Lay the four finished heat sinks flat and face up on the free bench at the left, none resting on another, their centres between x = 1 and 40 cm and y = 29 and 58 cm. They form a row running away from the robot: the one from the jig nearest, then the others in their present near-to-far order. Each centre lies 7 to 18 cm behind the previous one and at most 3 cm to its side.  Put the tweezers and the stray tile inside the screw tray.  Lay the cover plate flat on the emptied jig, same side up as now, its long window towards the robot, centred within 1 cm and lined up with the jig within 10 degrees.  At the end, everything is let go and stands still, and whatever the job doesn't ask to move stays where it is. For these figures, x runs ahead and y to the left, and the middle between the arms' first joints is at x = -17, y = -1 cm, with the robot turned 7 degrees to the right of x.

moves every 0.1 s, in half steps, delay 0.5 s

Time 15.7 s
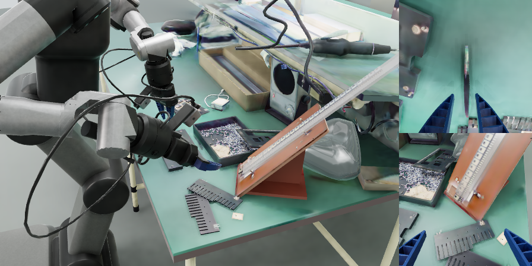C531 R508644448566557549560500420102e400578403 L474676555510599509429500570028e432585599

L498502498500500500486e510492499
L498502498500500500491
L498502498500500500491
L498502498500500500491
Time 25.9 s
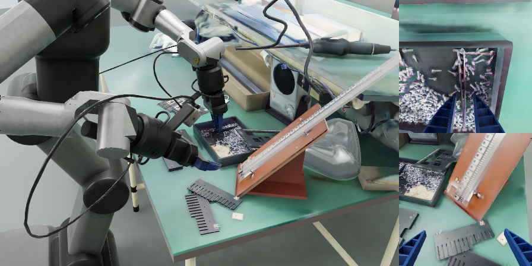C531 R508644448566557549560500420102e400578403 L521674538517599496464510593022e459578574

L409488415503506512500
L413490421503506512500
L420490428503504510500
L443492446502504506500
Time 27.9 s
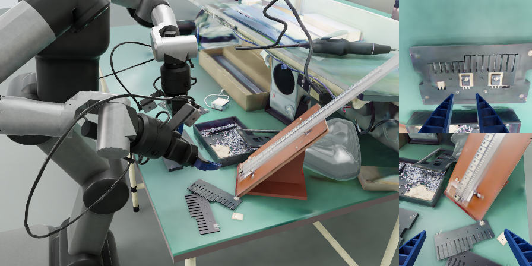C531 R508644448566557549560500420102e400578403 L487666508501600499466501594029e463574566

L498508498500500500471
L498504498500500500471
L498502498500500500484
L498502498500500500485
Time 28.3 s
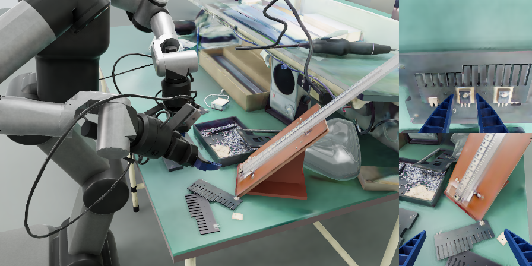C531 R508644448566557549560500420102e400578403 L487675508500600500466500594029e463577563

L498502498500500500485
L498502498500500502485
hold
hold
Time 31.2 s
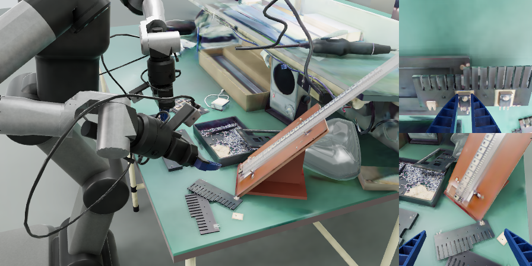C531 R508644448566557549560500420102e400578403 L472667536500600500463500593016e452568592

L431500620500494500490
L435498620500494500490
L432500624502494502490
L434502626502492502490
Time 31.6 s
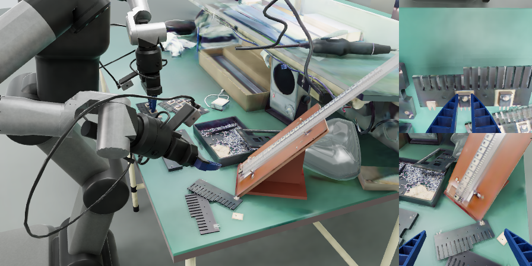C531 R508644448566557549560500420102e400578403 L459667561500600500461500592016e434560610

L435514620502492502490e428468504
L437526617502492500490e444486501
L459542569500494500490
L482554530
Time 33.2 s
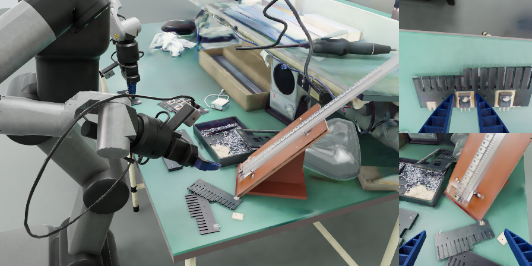C531 R508644448566557549560500420102e400578403 L432678610500600500455500589029e401549620

hold
L502484500
L504468500
L544452478502494498500
L579442458504490494500
L613454439503490490500
L621472432503488492500
L626478426503488490500
L627478428503488490500e569554484
L619480434503488492500e570556478
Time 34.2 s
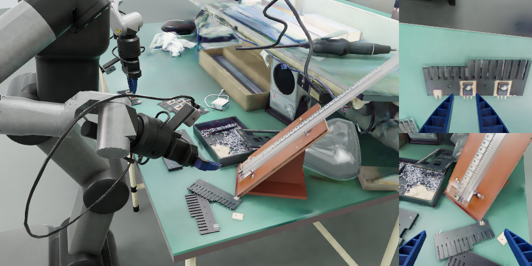C531 R508644448566557549560500420102e400578403 L439669606501600502450499587029e403547619

L611482437503486492500
L579486454504490494500
L556488469502496494500
L525496490
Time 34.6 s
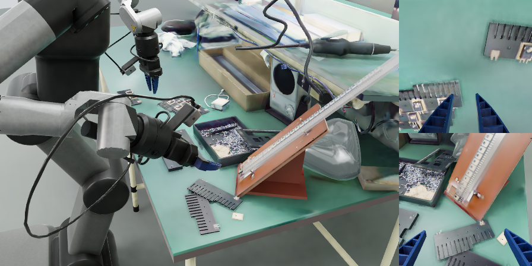C531 R508644448566557549560500420102e400578403 L463664593506600506441499581029e415553618

L512496495
hold
hold
hold
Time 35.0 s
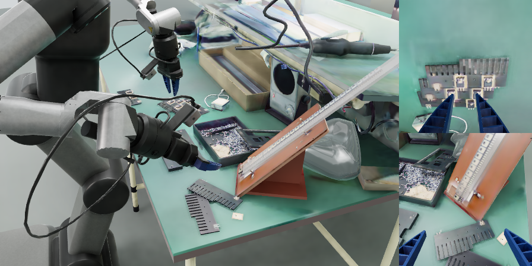C531 R508644448566557549560500420102e400578403 L478662584509599508435500576029e426560614

hold
hold
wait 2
L500514500
L502528502502502500500
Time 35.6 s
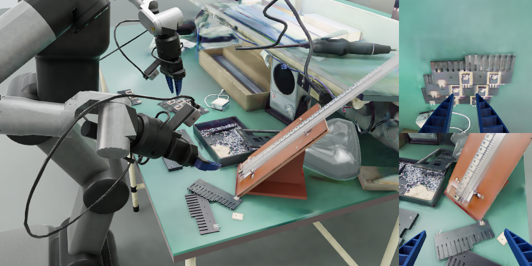C531 R508644448566557549560500420102e400578403 L481661583510599508435500576029e428561613

L500556506504502500500
L501574508504502498500
L496562506
L494542504
L498524504
L496516502
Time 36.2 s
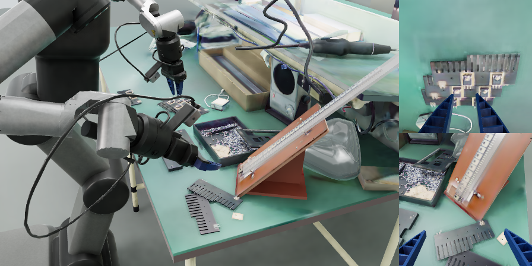C531 R508644448566557549560500420102e400578403 L482666583512599509436500577029e429564612

L498508502500500502471
L496506502500500502471
L496504500500500502484
L498504500500500500485
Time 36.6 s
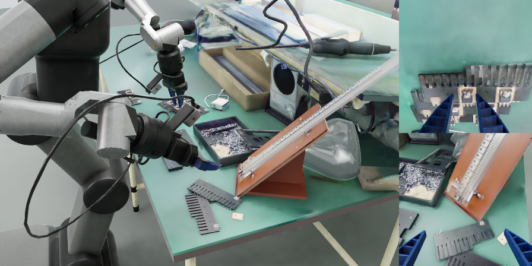C531 R508644448566557549560500420102e400578403 L482675584512599510436500577029e430569609

L498502500500500500485
L496502500500500500485
L496504500
L496504500
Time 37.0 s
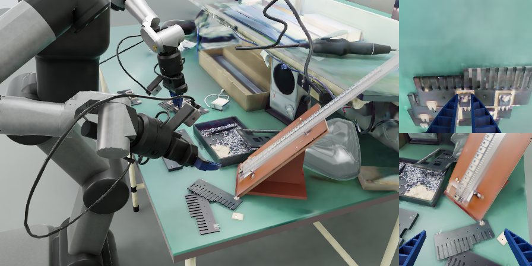C531 R508644448566557549560500420102e400578403 L483676584512599510436499577016e430570609

L496502500
L496502500
L496502500
L496502500
L498502500
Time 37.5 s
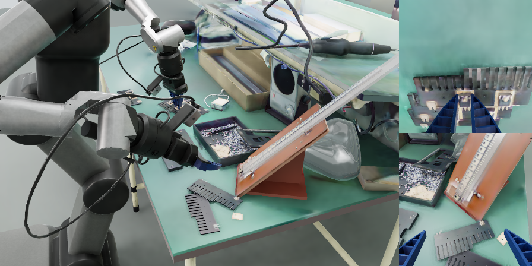C531 R508644448566557549560500420102e400578403 L483676584512599510437500577016e430569609

L498502500
L496502500
L498502500
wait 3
L498494500
L498484500
L491458513
L488436523
L459452562496510504490
L429476590491520509490
L409492616493516511490
L407498614495514510490e419460521
L411508610497514510490e433478511
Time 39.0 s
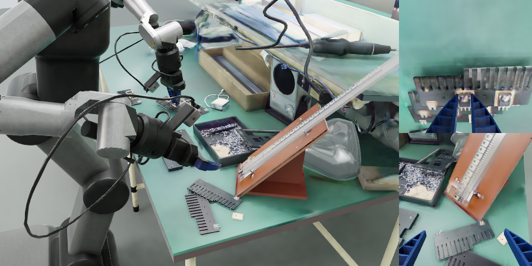C531 R508644448566557549560500420102e400578403 L479670586511599510436499577016e425565612

L414518603495514510490
L449538564496506506490
L482554528
L502542498
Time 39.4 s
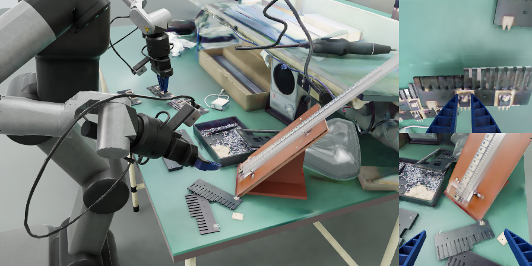C531 R508644448566557549560500420102e400578403 L465667603506600503448500586016e414555618

L500522502
L504506504502500500515
L502502502500502500515
L504500500500502500512
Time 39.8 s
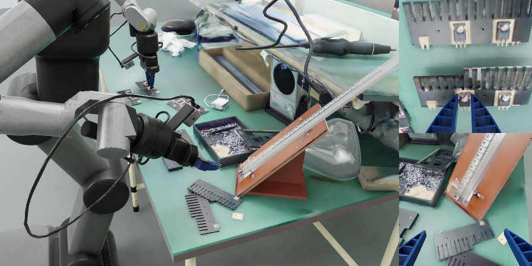C531 R508644448566557549560500420102e400578403 L451675619500600500455500589016e406554619

L504498500
L504498500
L504498500
L504498502
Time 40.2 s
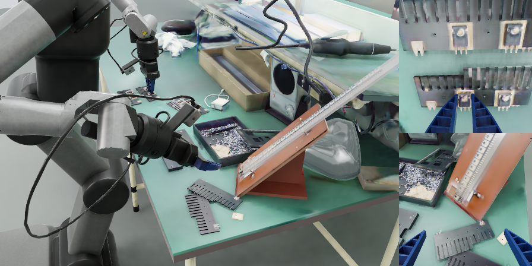C531 R508644448566557549560500420102e400578403 L451678619500600500455500589022e407558618

L504498502
hold
hold
hold
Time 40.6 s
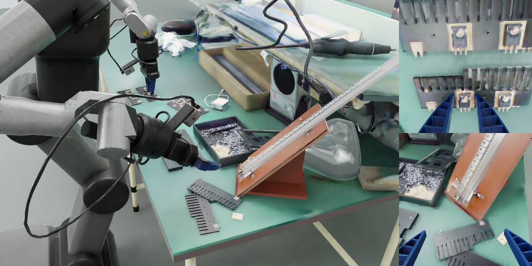C531 R508644448566557549560500420102e400578403 L451678619500600500455500589029e407558618

hold
L502484498
L502468498
L530452473502494496500
L556444449504490494500
L584456423505492490500
L596472416505490488500
L601480404505490488500
L599480408507488487500e558552477
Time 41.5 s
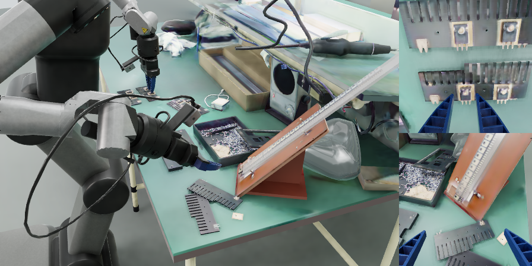C531 R508644448566557549560500420102e400578403 L453672618500600501453499588029e408556619

L593480410505490490500e560556471
L583484415503488490500
L562488443503492492500
L541492465502496496500
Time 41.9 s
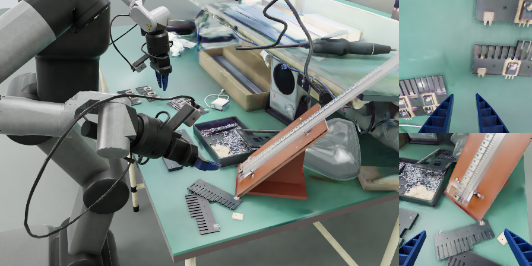C531 R508644448566557549560500420102e400578403 L471665602507600506444499583029e416558617

L517496489
L508498495
hold
hold
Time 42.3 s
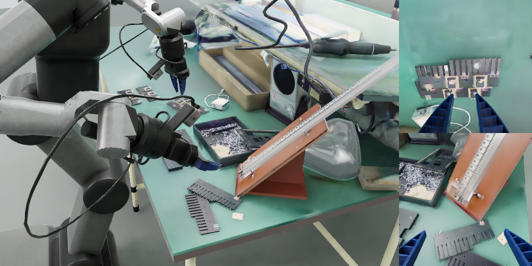C531 R508644448566557549560500420102e400578403 L486662587512599510438500579029e426566612

L502514504
L504526506
L502554506500500504500
L505574508
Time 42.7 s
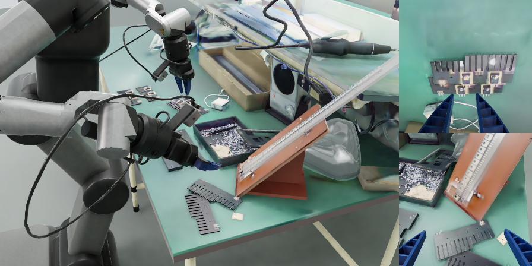C531 R508644448566557549560500420102e400578403 L490661584513599510437500578029e430568610

L500560506
L498540504
L500524502
L496516502
L496510502500500502471
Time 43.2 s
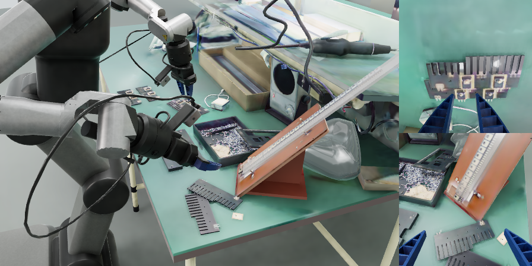C531 R508644448566557549560500420102e400578403 L492671585513599511437500578029e431571608

L496506500500500502471
L498502498500500502484
L498502498500500500485
L498502498500500500485
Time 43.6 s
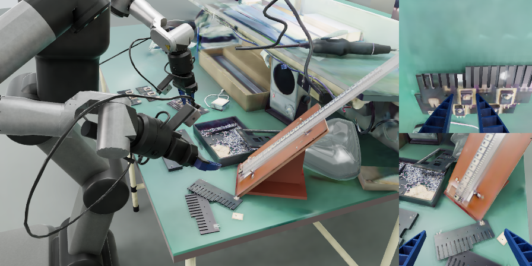C531 R508644448566557549560500420102e400578403 L492676586512599511437499577029e433575605

L498502498500500500485
L498502498
L498502498
hold
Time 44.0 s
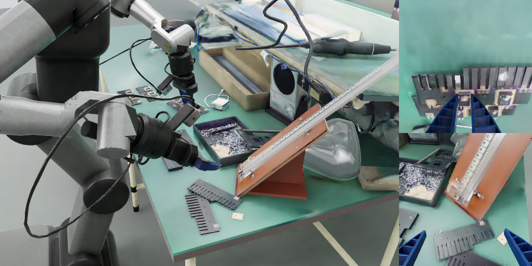C531 R508644448566557549560500420102e400578403 L492676586511599511437499577016e433575605

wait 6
L498492498
L498482498
L493458517
L493436537500502500490
L477450582498510502490
L457474618496518504490
L439490641496514506490
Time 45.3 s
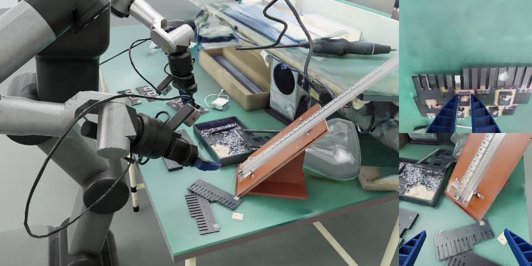C531 R508644448566557549560500420102e400578403 L491676585511599511437499578016e432573606

L439494639496512504490e434474525
L443504637496514504490e447492514
L442514631496512506490
L467536583
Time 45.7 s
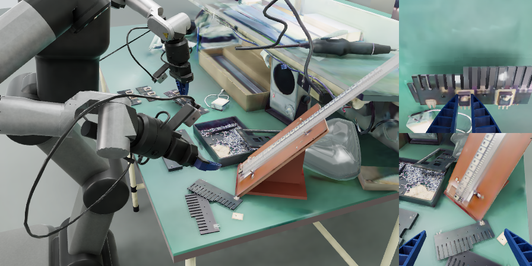C531 R508644448566557549560500420102e400578403 L485668598509599507445499583016e425567612

L491554537
L502542502
L498520504
L505504508500500500515
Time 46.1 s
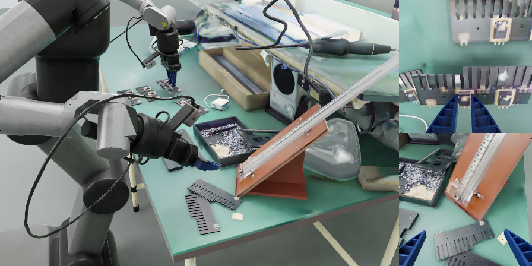C531 R508644448566557549560500420102e400578403 L474669621506600502455500589016e415563616

L502500506500500500515
L502498506502500500512
L501496508
L501496510
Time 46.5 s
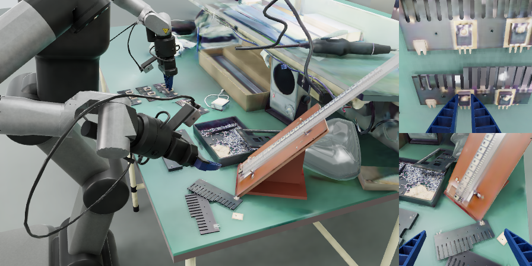C531 R508644448566557549560500420102e400578403 L470677628505600502455500589016e415568615

L501496510
L501496510
L501496510
L501496508
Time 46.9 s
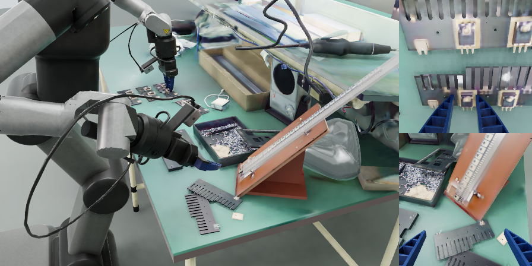C531 R508644448566557549560500420102e400578403 L471678628505600502455501589028e416569614

L502496504
hold
hold
hold
hold
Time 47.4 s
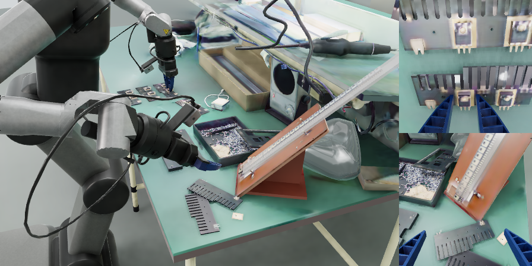C531 R508644448566557549560500420102e400578403 L471678629504600503455499589029e416568614

L502484498
L502470498
L523454468500496496500
L541446438502492494500
L561458409503492492500
L568476396504488494500
L571484384501488492500
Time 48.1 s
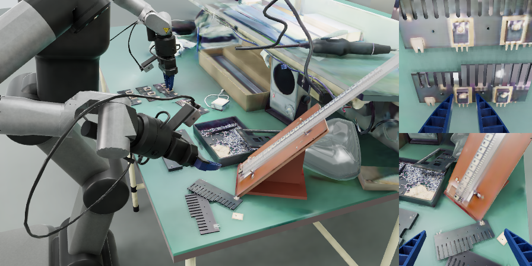C531 R508644448566557549560500420102e400578403 L471676629504600503455499589029e416567615

L573484386503490492500e548540472
L566486394504490494500e551544466
L564488397501488492500
L547490430502494494500
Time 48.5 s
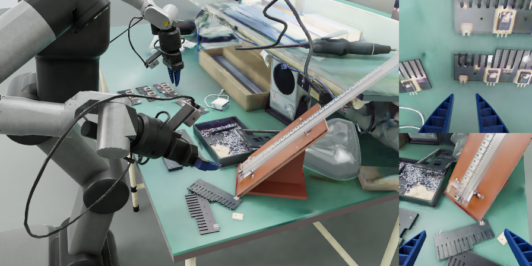C531 R508644448566557549560500420102e400578403 L479667617508600506447499585029e418563615

L530492451502498496500
L511498481
L503500490
hold
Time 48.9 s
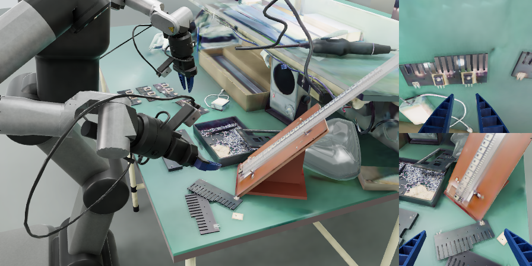C531 R508644448566557549560500420102e400578403 L495664593512599511437499578029e428570610

hold
hold
L502514500
L504528502
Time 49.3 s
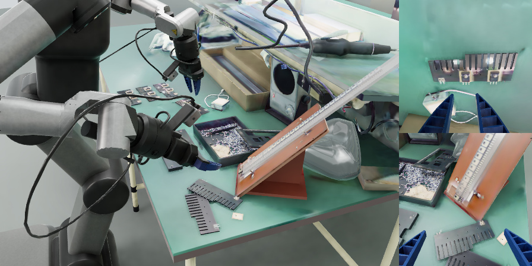C531 R508644448566557549560500420102e400578403 L499662588514598511437500577029e433572606

L504556506
L505576508498502502500
L500562506
L498540506
L500522502
L498518502
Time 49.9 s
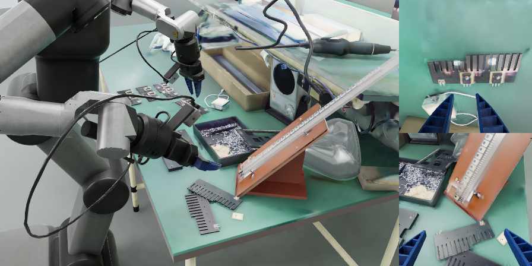C531 R508644448566557549560500420102e400578403 L500668588515598511437500578029e434575605

L500510500500500500471
L498506500500498500471
L498502498500498500484
L498502498500500502485
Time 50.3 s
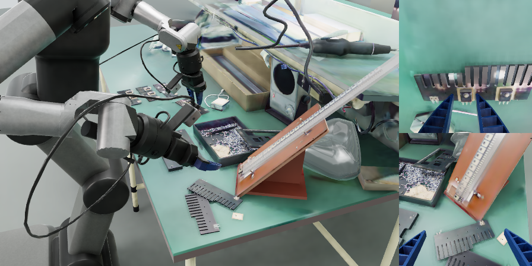C531 R508644448566557549560500420102e400578403 L501676589514598511438500578029e435579601

L498502496500500502485
L498502498500500500485
L498502498
L498502498
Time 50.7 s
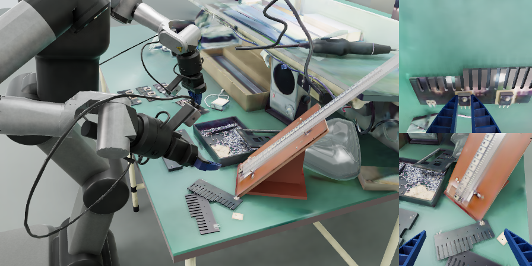C531 R508644448566557549560500420102e400578403 L501678590514598511437500578015e435579601

L498502498
hold
hold
hold
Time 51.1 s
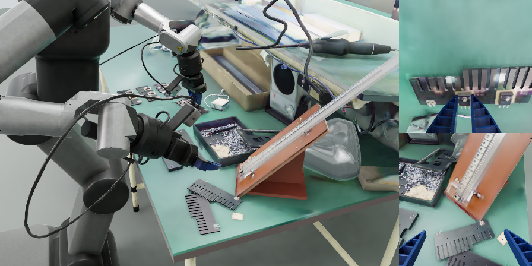C531 R508644448566557549560500420102e400578403 L501678590514598511437500578016e435580601

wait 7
L498494498
L498486498
L500460506
L503436516
L501442562500506498490
L490460605500512498490
L481478636504510498490
L479490634502510498490
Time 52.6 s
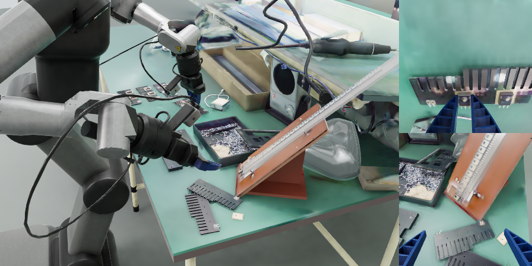C531 R508644448566557549560500420102e400578403 L500677588513599511438499578016e434579602

L475494636502510500490
L475492638502510498490e473498510
L480508626502510498490e490516497
L481528614500506498490
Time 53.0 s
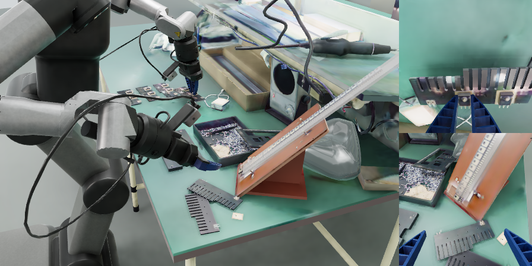C531 R508644448566557549560500420102e400578403 L497668605514599509445500583016e429572609

L491542561
L500544522
L506530500
L504512504
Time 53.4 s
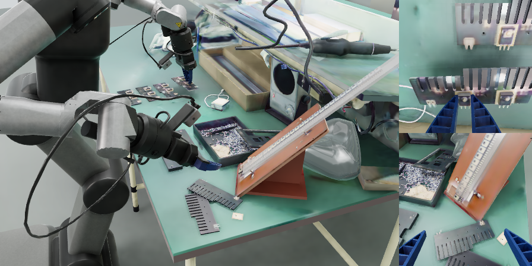C531 R508644448566557549560500420102e400578403 L491669631515599509455499589016e424571611

L506500505502500500515
L506500505502500498515
L504498506502500498513
L499498508
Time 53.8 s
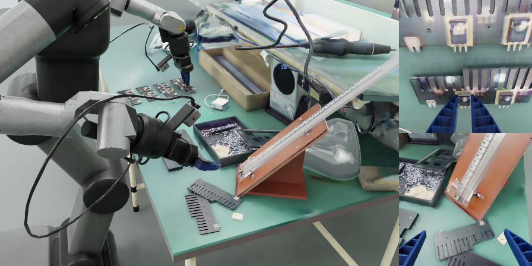C531 R508644448566557549560500420102e400578403 L489678638515599507456500590016e427576607

L499498508
L499498510
L499498510
L499498510
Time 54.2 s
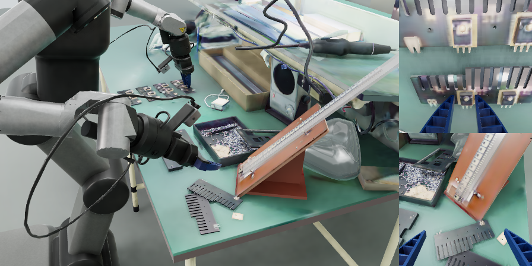C531 R508644448566557549560500420102e400578403 L490678638516599507456501590027e428577607

L499498510
L499498510
L499498510
L499498510
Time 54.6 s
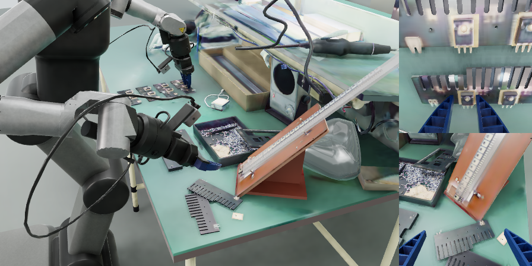C531 R508644448566557549560500420102e400578403 L490678638516598507456501590029e427576607

L499498510
L499498510
L499498510
L499498510
L499498510
L499498510
L499498510
L499498510
L497486508
L495474508
L486440501
L480416496
L473408494
L471410490
L480434496
L488456499
L496478500
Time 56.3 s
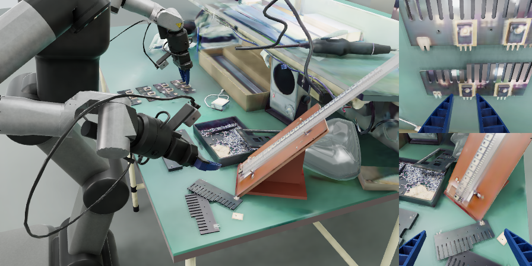C531 R508644448566557549560500420102e400578403 L487668637515599508455500589030e421570612

L502488504
L502494504
L502494504
L504494506
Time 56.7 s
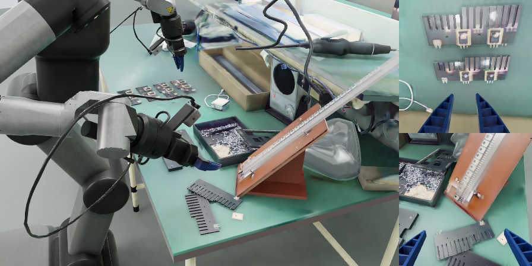C531 R508644448566557549560500420102e400578403 L482656634515598508456500590030e412561617

L504492506
L504494506
L504496504
hold
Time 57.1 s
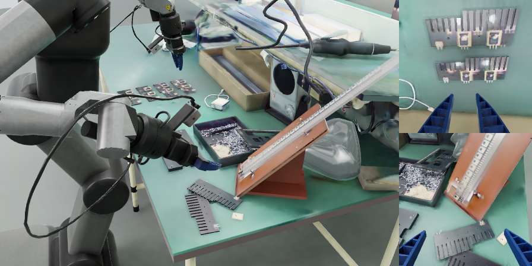C531 R508644448566557549560500420102e400578403 L482655634515598508456500590030e411559618

hold
hold
R507508493496494502489
R513516485493486507489
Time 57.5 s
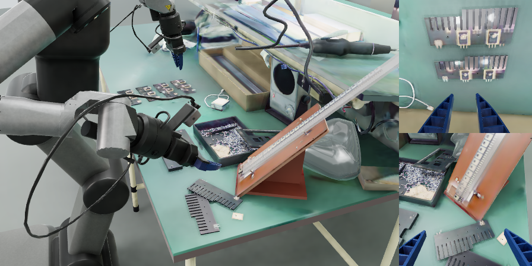C531 R508644448566557549560500420102e400578403 L482654635516598508455500589030e411559618

R531534465485470513462
R546552450480456520467
R563560435472448520460
R568564428465444519476
R567562434467446515488
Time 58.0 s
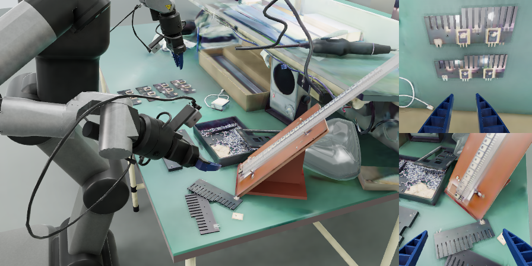C531 R508645448563559550562500422095e404578401 L482654635516598508455500589030e412559618

R563558441469452513500
R547540460479468510500
R532522475486480505500
R515510489494490502500
